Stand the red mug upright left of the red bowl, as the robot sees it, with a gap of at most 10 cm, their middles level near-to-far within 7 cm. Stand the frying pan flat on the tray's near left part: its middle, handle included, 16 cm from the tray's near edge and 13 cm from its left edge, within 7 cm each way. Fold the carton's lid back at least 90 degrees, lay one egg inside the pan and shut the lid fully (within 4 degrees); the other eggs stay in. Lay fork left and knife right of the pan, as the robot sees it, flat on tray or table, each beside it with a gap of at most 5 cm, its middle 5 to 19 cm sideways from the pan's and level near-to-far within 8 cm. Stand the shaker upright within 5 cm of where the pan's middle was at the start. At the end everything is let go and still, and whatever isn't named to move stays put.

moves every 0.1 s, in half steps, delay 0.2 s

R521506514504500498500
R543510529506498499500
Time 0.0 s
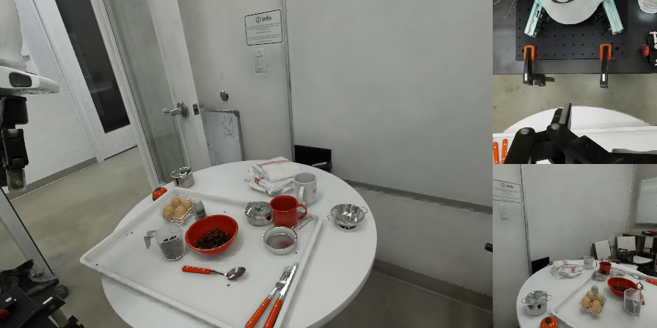C526 R384552356490594468419511558084e351450271

R568516543510498497500
R583522551512498497500
R591522556512498497500
R592520560512498497500
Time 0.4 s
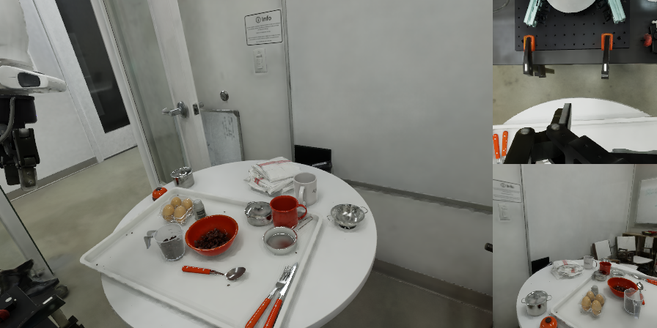C526 R392555360492596474419509559084e352449274

R594518562512496497500
R592518562510496497500
R594518562510496497500
R594520562510496497500
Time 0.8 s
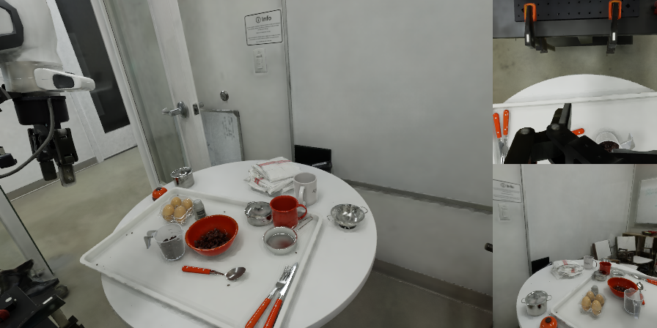C526 R403557367494598480419507559084e356447281

R594520562513496495500
R596522563513496495500
R596522563513496495500
R594520562513496495500
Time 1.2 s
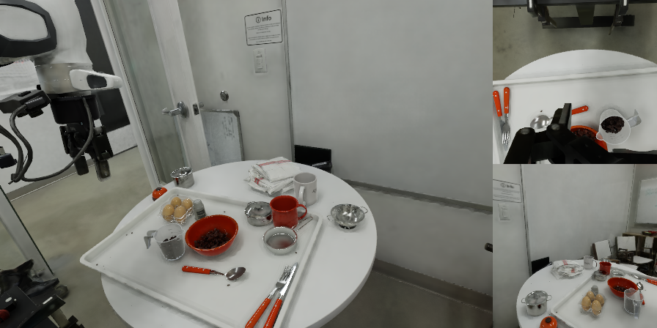C526 R415560375496599487419504558084e362445289

R594520560511496495500
R587518555510496497500
R579516551508496497500
R568514543508496497500
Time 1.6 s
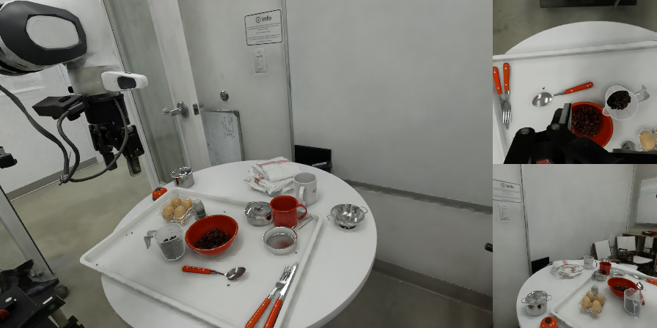C526 R426563383498600493418502558084e369445296

R556510538506496497500
R547508531506496497500
R541506527504496496500
R538504524
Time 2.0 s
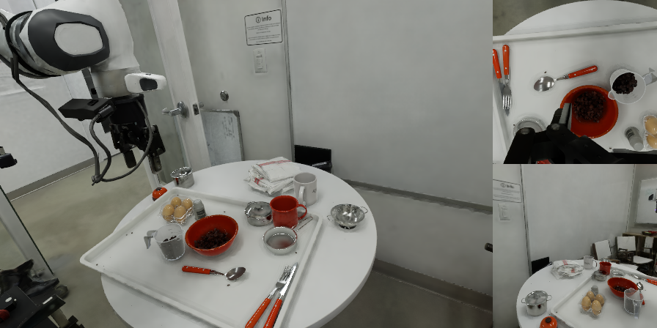C526 R433566387498600497418501557084e373445302

R534502522504498498500
R530502517
R531502515
R530502517504498498500
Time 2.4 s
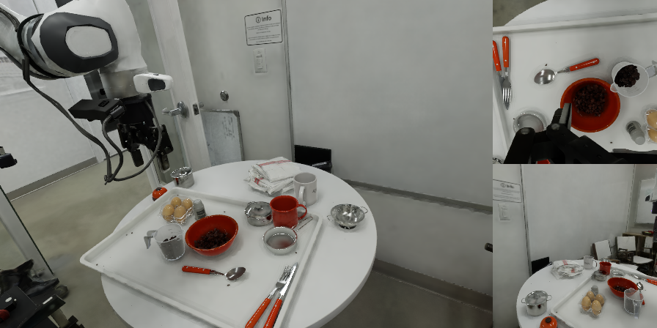C526 R437566390499600498418500557084e376446304

R530502517
R524502517
R521500512
R517500512
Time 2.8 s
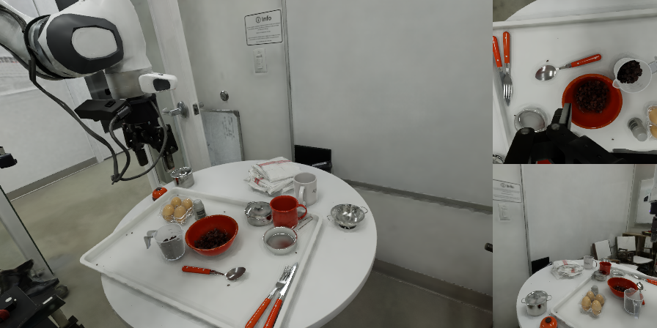C526 R438567391499600499418500557084e376446305

R515498510
R515498510
R515498510
R513498507
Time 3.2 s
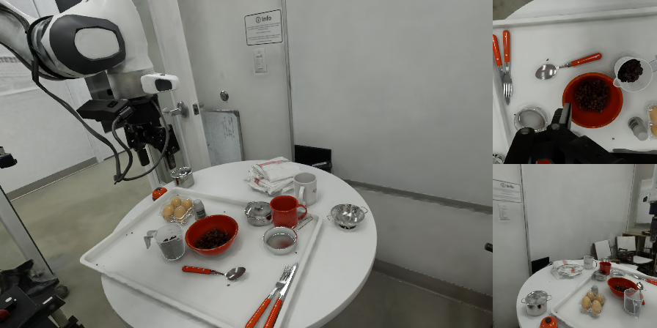C526 R439567391499600499417500556084e377446306

R508500505
R504500502
hold
hold
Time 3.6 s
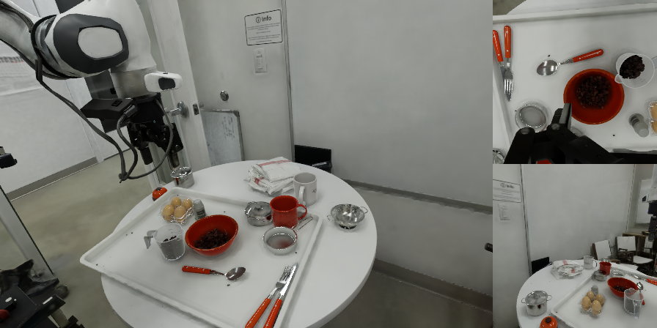C526 R441567392500600500417500556084e378446306

hold
hold
R516518502500488498460
R534536504500474496460
R554556504501462494460
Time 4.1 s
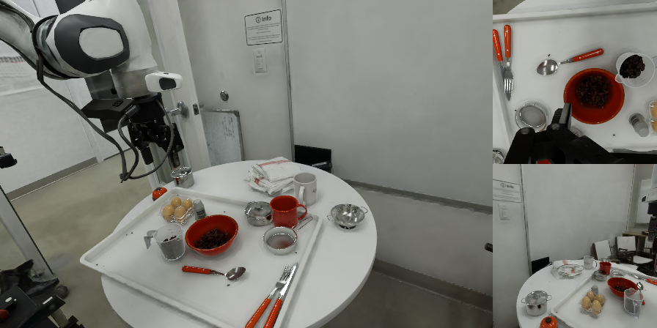C526 R442567392500600500415500553077e379447308

R566570503499456492460
R574576506499452490470
R576576508499450490479
R575574510497450490489
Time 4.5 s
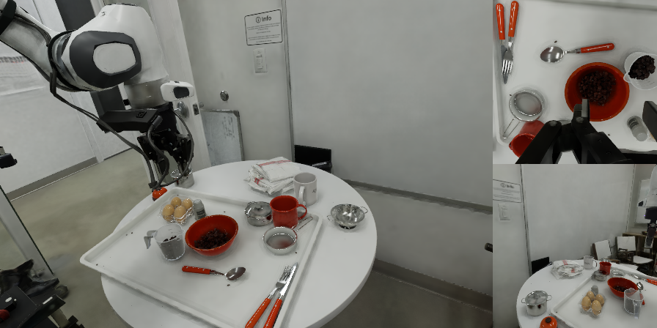C526 R449575393503600502407502537043e384448312

R575570510497450490500
R575570512497448490500
R575570512499448490500
R575570512499448490500
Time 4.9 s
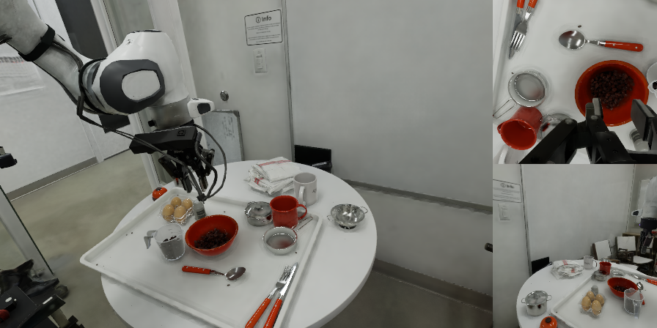C526 R461587394507600504401507509032e393453320

R575572512499448490500
R573572514499448490500
R573572518499448490500
R570570520499448492500
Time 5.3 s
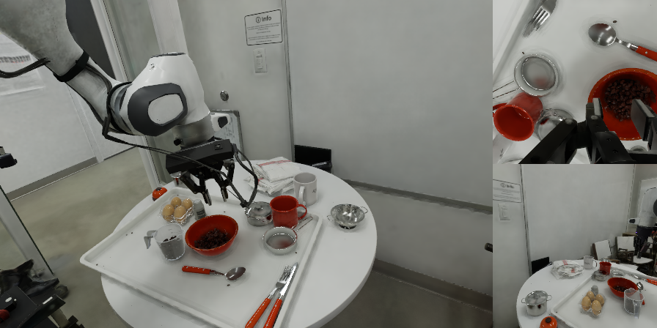C526 R472597394511599506402512483032e402460326

R570570524501448492500
R570570524501448492500
R570570524503450490500
R550552521503464494500
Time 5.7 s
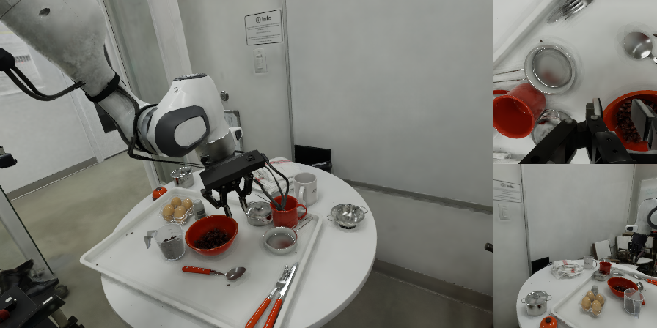C526 R481606394512599508409515461032e411466329

R544546523503466494500
R540540524503468494500
R538534524503468494500
R528526521502476496500
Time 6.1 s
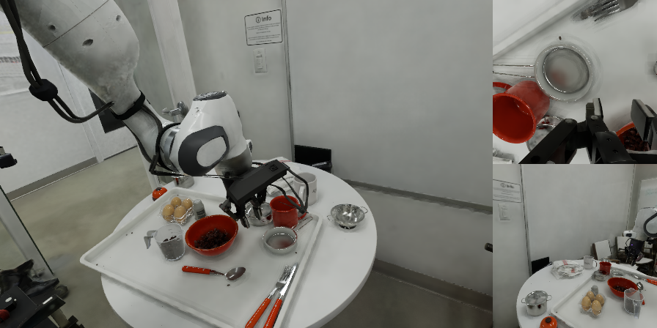C526 R489615395514598511419518444032e419474330

R526524519502480496500
R522520518502482496500
R518518518502482496500
R516516518502484496500
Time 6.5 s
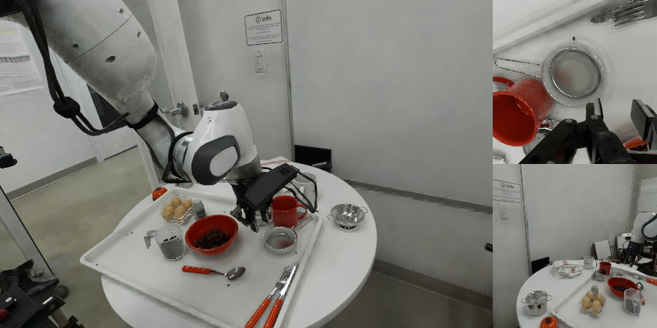C526 R493619396514598513424519437032e423478330

R512510515502488496500
R510510515502488498500
R510510515502488498500
R512510515502488498500
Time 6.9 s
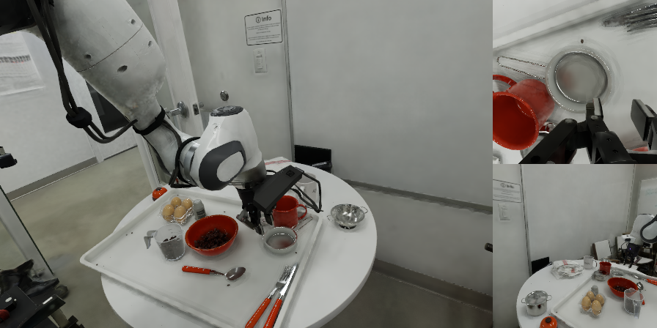C526 R496622396514598514429520433032e426481330

R508508515502490498500
R504504515502494498500
R501500514
R499498514
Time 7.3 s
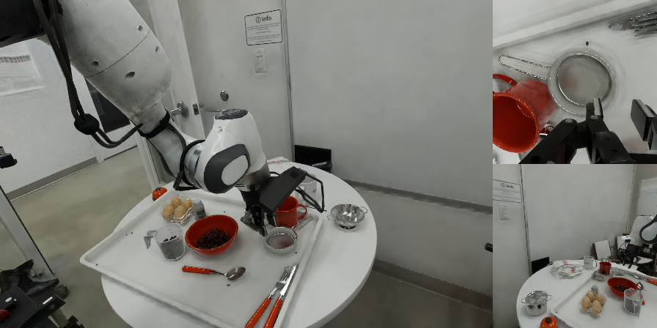C526 R497623396514598514431520430032e427482330

R499496514
R497496514
R497498510
R497500506
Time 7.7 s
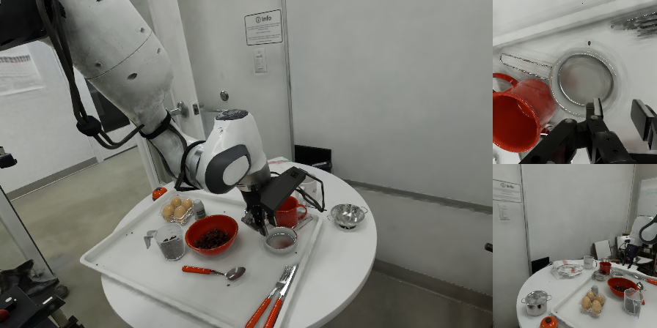C526 R497623397514598515432520429032e427483330

R500500502
hold
hold
hold
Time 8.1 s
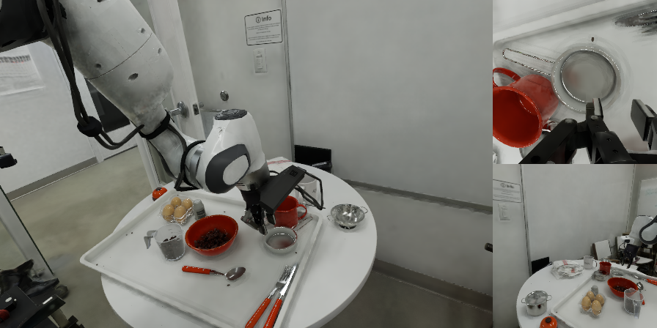C526 R497623398514598515433521429032e428483330

hold
hold
hold
hold
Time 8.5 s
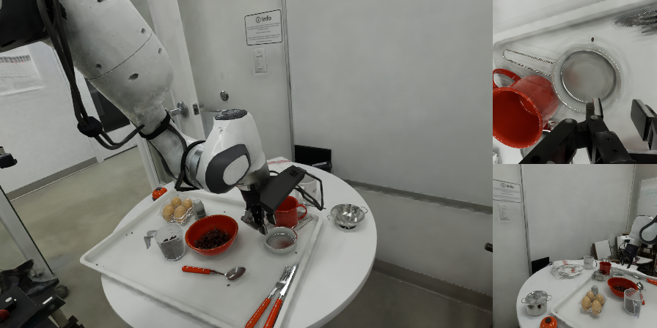C526 R497623398514598515432521429032e428483330

R500526500
R500552500
R500578500500502500500
R504594500498504500500
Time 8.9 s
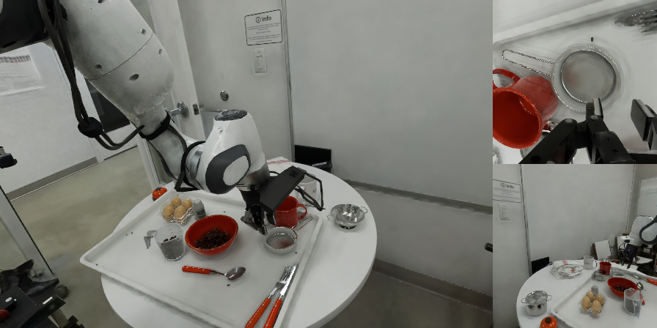C526 R496626398514598516432521430032e429486331

R508588499
R512576501
R512556503
R514540503
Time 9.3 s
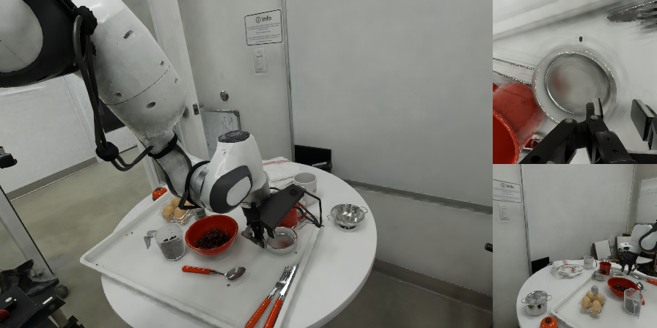C526 R495638398513598516431520431032e432492332

R512522501
R512510499
R510502497
R508500497
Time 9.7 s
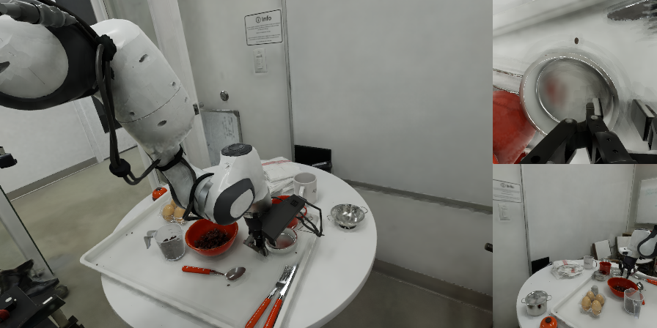C526 R496643399513598516431520431032e433497334

R508500497
R507500495
R504500496498500496468
R502500498498502498468
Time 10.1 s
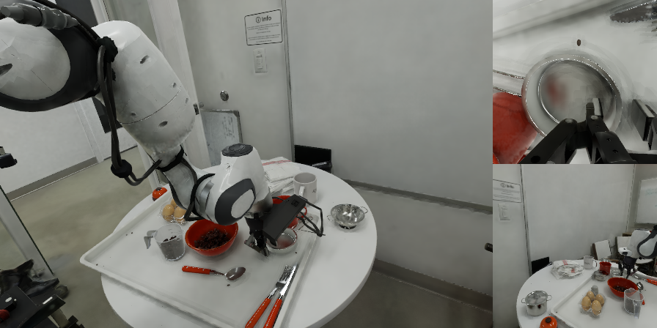C526 R497643398514598515431520431030e433498335

R500500498500502500471
R498500498500500500480
R500500498500500500490
R498500496500500500492
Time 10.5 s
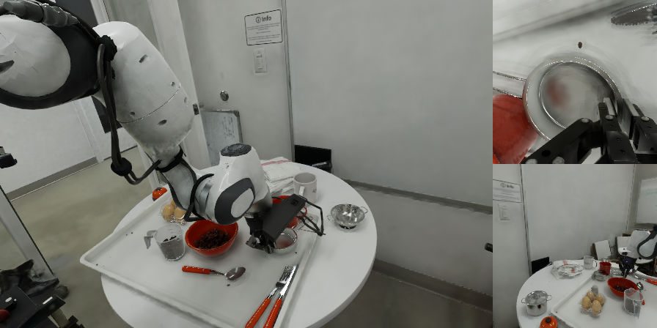C526 R497643399515598515431521431008e433498336

R498500496500500500492
R498500498500500500492
hold
R496500498
R496500498
R496500498
R493476489
R492452481
R490442477
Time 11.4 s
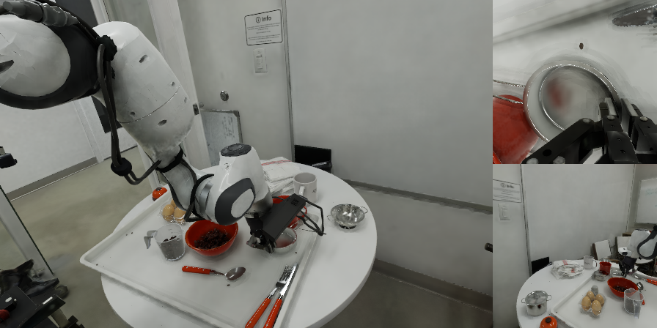C526 R497643398515598515431521431008e432497335

R490434477
R490438481
R488446483
R485460488
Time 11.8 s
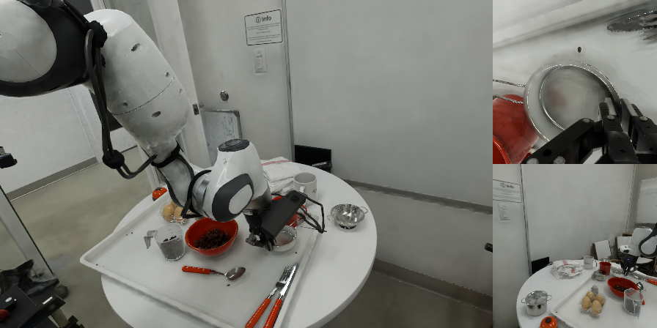C526 R498637396516598515431522431007e431493334

R487472493
R488478495
R490482497
R492482499
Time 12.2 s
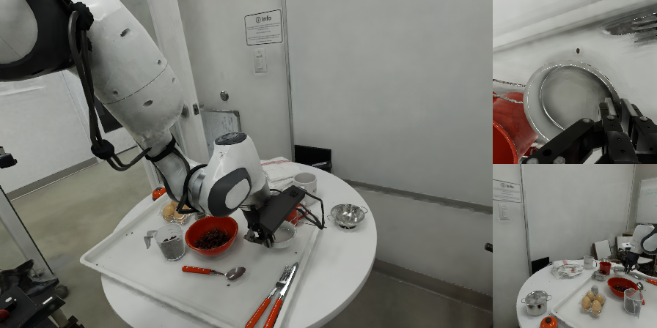C526 R497635395516598515431522431007e430490333

R494482499
R494482499
R494486497
R494492495
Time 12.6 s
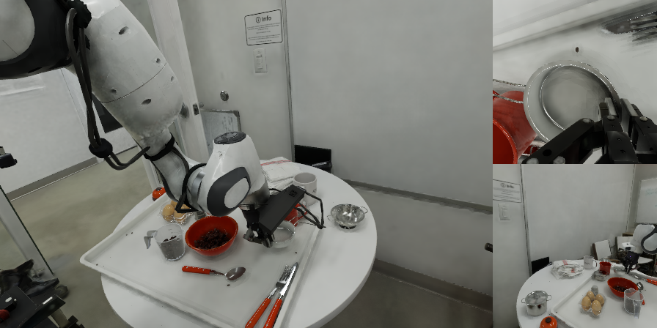C526 R497633395516598515430522432007e430489332

R496498498
hold
R500504500
R500504500
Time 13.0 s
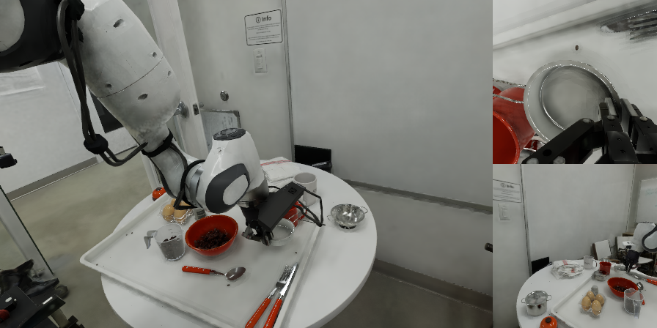C526 R496632394515598515431521431007e430487331

R502504500
R502504502
R502504502
R502504502
R502504502
R502504502
R502504502
R502504502
R502504502
R502504502
R504502502
R504502502
R504502502
R504500502
R491482509500514500492
R476462516500530500492
R457444524500544500492
